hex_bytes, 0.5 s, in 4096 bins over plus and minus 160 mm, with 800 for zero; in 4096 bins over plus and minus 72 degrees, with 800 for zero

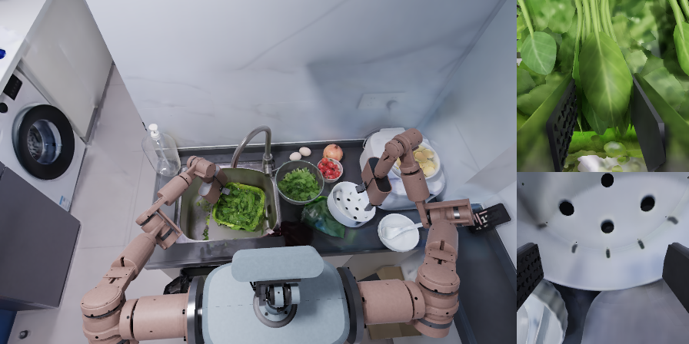R 427 1069 519, 2 100 -5, -8 5 100, 82. L -158 1276 628, 30 95 1, -37 13 -92, 32. Camera 1374, 0 86 52, 100 0 0

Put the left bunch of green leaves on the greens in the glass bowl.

8008008008008008000109207F65BC82580872CA1A
